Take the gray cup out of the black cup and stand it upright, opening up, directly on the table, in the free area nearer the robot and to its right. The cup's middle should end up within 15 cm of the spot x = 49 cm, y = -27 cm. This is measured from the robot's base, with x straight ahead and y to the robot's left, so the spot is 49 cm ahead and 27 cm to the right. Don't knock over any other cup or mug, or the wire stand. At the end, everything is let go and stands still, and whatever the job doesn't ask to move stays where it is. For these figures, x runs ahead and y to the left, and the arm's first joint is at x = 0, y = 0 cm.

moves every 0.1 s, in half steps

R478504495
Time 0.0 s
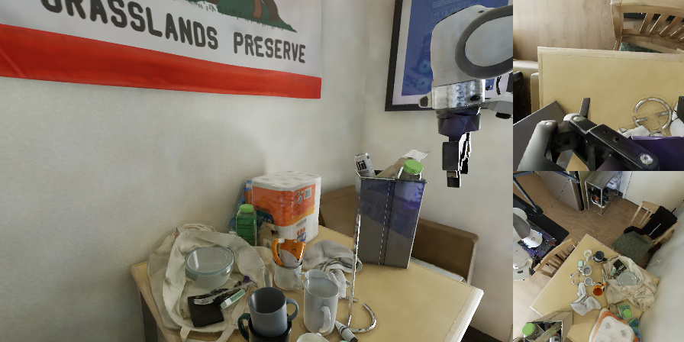C512 R617536389522598503429518432088e659462281

R458506489
R430510482
R411514478
R402514479
R400516483
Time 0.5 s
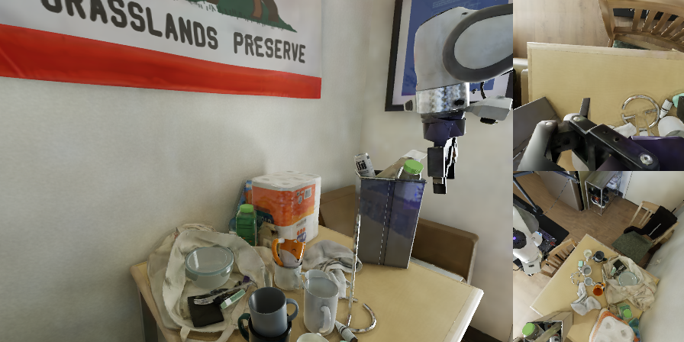C512 R605538384523597503430519431088e657462283

R398514488502506503500
R398516491502506503500
R422510497502506503500
R420512496500506504500
R415514496500506504500
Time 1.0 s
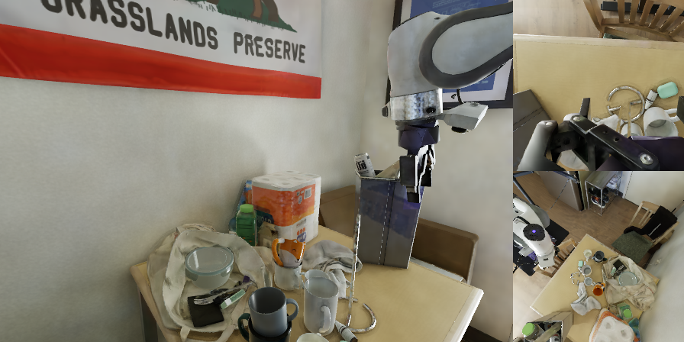C512 R592542381522597504430519431088e653462287

R404516494500506504500
R421512495502506503500
R417514495502506503489
R414516495500506504489
R403520492501506506492
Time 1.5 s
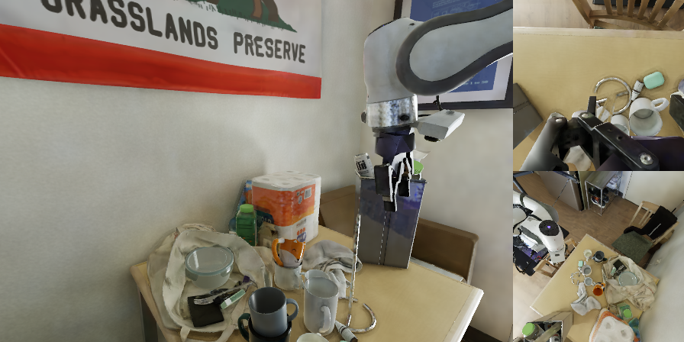C512 R577546378521598504429518432076e647462292

R420516496500506504500
R418518497500506504491
R414520498500508504491
R402524495500508504493
R420518496500506504500
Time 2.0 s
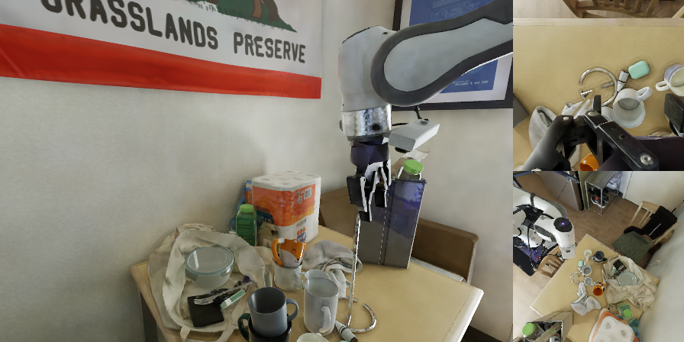C512 R564550376520598504427518434067e642463296

R415522496500506504490
R412524496500506504490
R402526495500506504491
R420520496500506504500
R416524498502506503490
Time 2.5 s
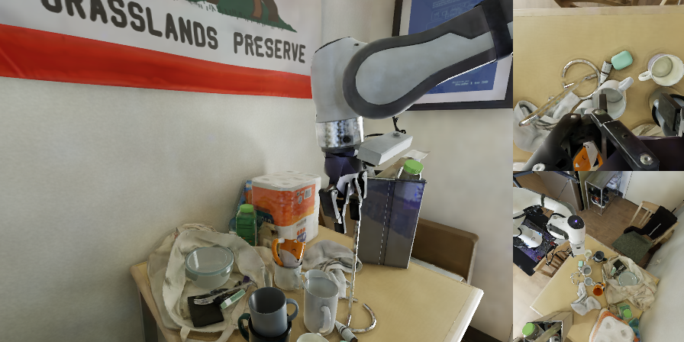C512 R549556373519598504426517435055e633466302

R415528499502506503490
R406532500502506503494
R424526503502506503500
R421528505504506502494
R417532507504506502494
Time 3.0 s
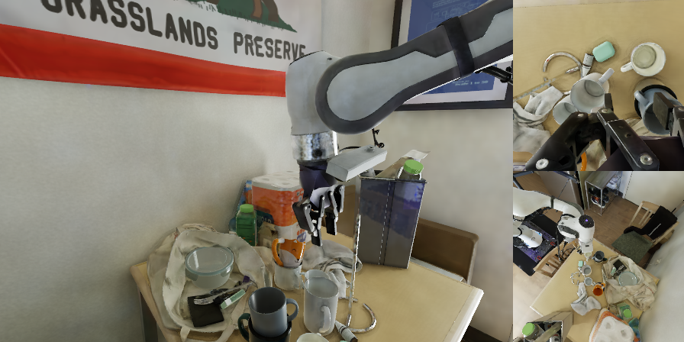C512 R538561371517598503425515436047e627469307

R409536505504504502494
R423528506
R422534507
R418536509504504500500
R411542509506504501500
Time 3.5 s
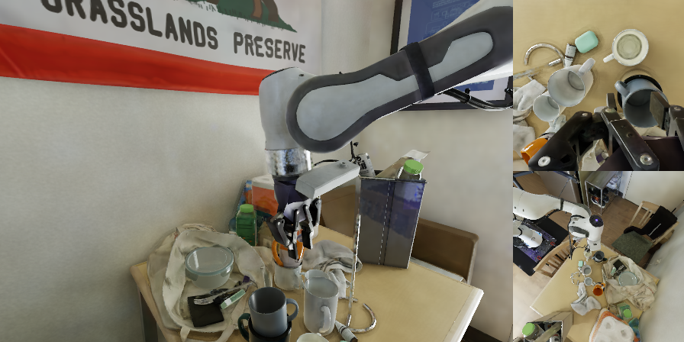C512 R524569369516599503424515437041e617476312

R425534509506504501500
R425540509
R424546510
R418550511
R430542513
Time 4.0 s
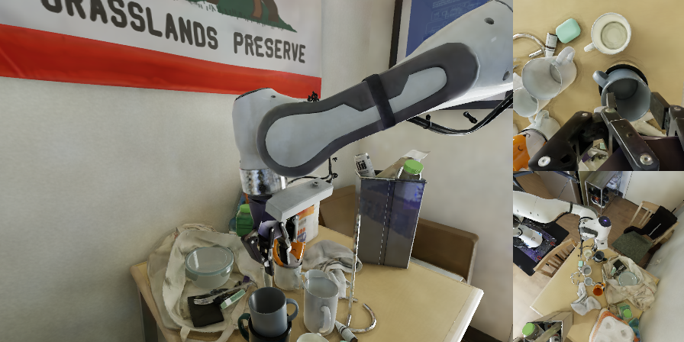C512 R512578368516599504424515437041e608483316

R437542513
R446538515
R451534516
R456530516
R462526514
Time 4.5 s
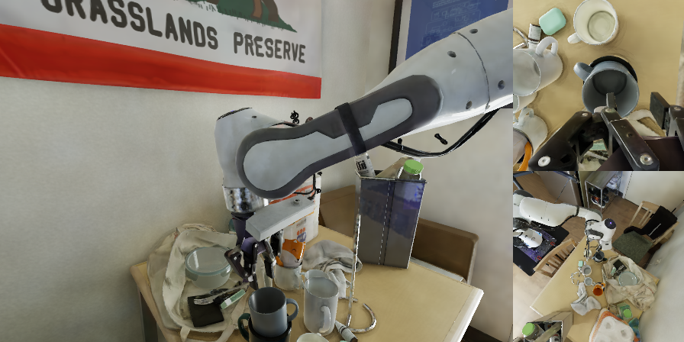C512 R505585368517599503424515437041e601490319

R471516514
R476512515
R479510515
R479510515
R481512514
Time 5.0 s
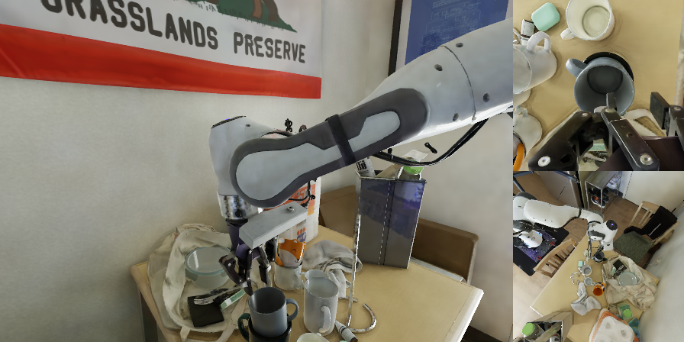C512 R503589368516599503424515437041e599494320

R480514513
R482512513
R484508512
R487502513
R488498515
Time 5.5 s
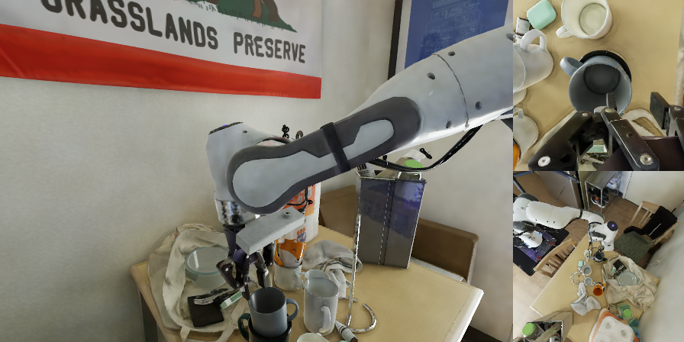C512 R501591368516599503424515437041e598495321

R490496514
R490496511
R494498506
R498500504
hold
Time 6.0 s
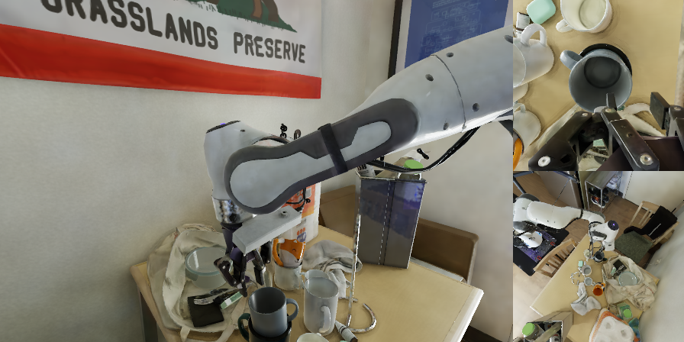C512 R500591370516599505423516438041e597496321

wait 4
R501516497
R501532494
R502554496498500501500
R507572496
R510576496499500503500
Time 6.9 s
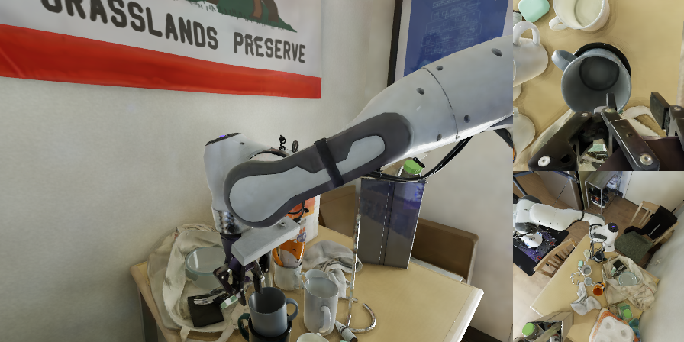C512 R499596370515599505423515438041e596498321

R514572496
R514558496
R516546495
R514532496
R514524496
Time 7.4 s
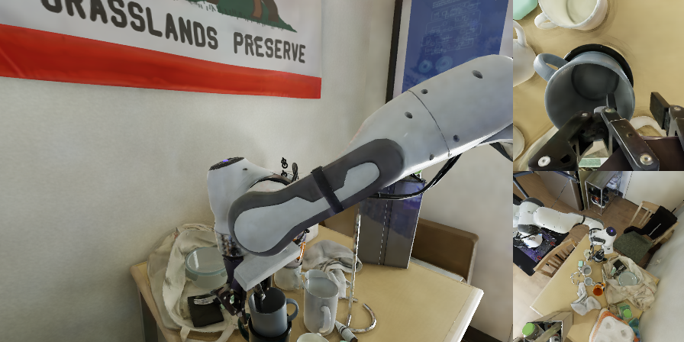C512 R500608370515599505423514438041e594501323

R512516497
R512512497
R511508498
R511506498
R511506498500502500460
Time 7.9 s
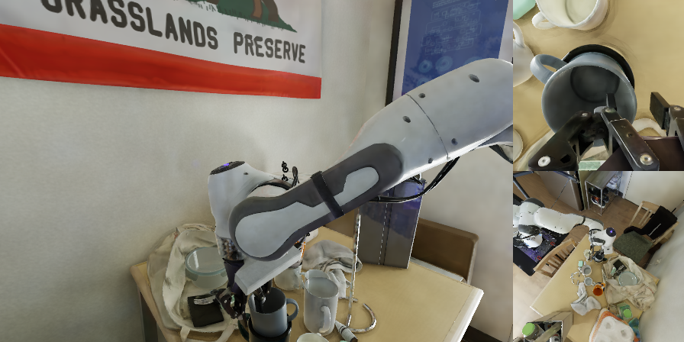C512 R500610370515599505423514438039e594502323

R510504496500502500460
R510504496500500500463
R510502496500500500473
R510500496500500500482
R507496496498500501492
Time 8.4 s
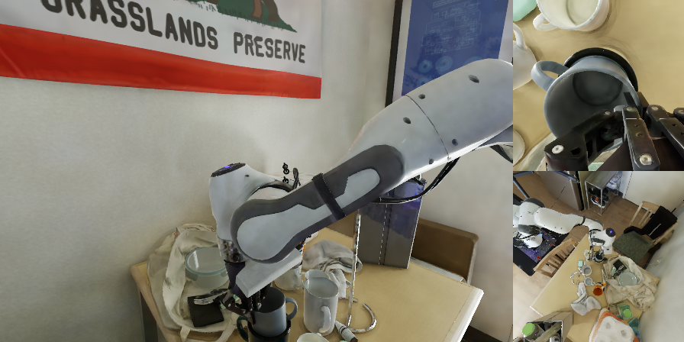C512 R501610370515599505422515439007e594501323

R504498495498500501493
R502498496498500501493
R502498496498500501494
hold
hold
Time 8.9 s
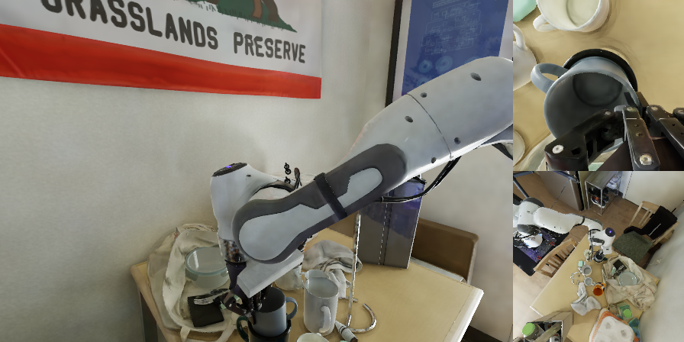C512 R501610370514599505422515439006e595501323

hold
hold
R501488497
R499476498
R498450497
R496426498
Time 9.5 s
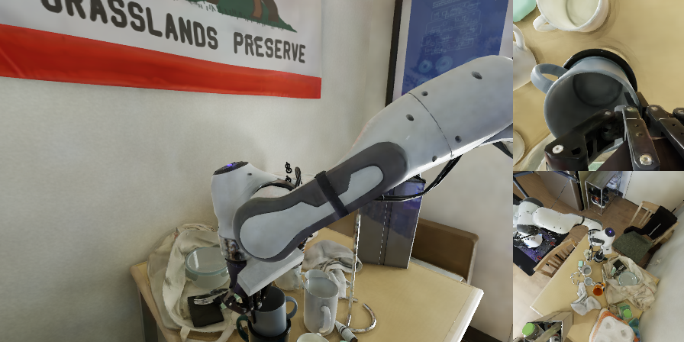C512 R501609370514599505422514439006e596500323

R495398496498500501494
R496378498498498504494
R497378499497498507494
R500386500497498507494
R504420500
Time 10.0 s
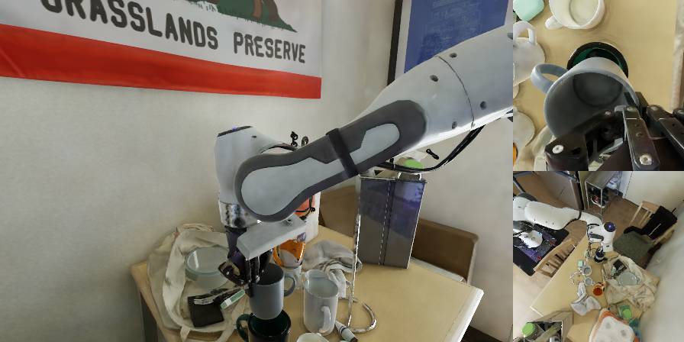C512 R499592370509599505421510440006e600493321

R508452497
R507476496
R506488494496496498494
R504488495
R502484499
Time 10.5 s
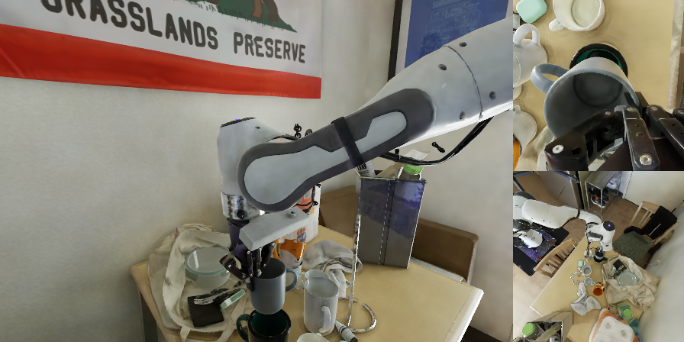C512 R500589370509600504421509439006e601491320

R502484499
R501484502
R497488502
R495494503
R495500503
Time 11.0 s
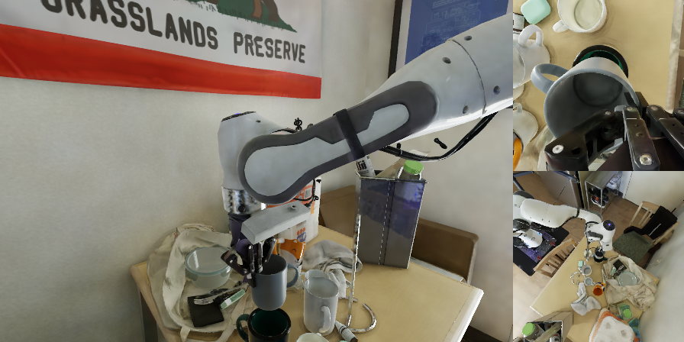C512 R501587369509600504422509438006e602491320

R495504503
R497506502
R497506502
R497506502
R497506502
R497504502
R497504502
R497502502
hold
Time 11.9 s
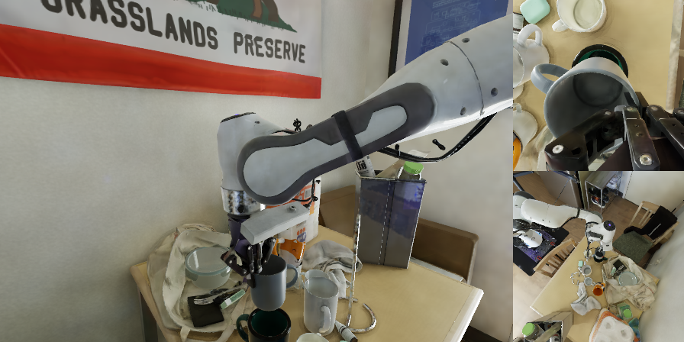C512 R501587370509600503422509438006e601491320

hold
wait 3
R518494487
R536488475
R564482462
R589476454
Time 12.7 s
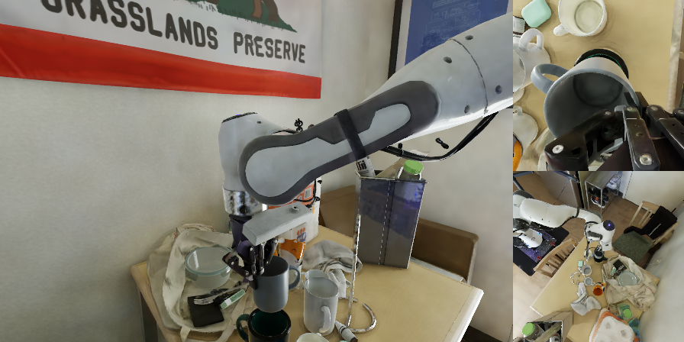C512 R503587368510599503422510438006e603489319

R606472450
R619472456
R627476461503500505494
R631482465503500508494
R607488471501498506494
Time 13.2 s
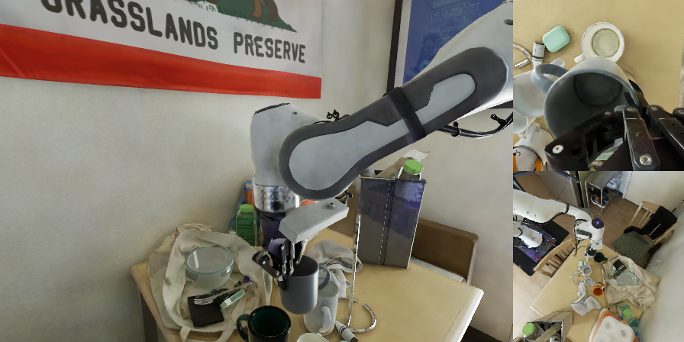C512 R518583363510599502422509439006e614477313

R608490477503498505494
R609492481503498505494
R615494484503500508494
R598494486503500508494
R603494492503500508494
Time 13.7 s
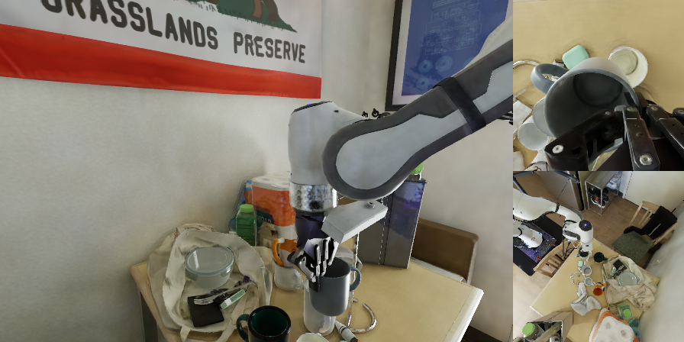C512 R532583361509600502422508438006e624471308

R607494497504500507494
R614496502504500507494
R595496502504500507494
R598498505504498507494
R600500508504498507494
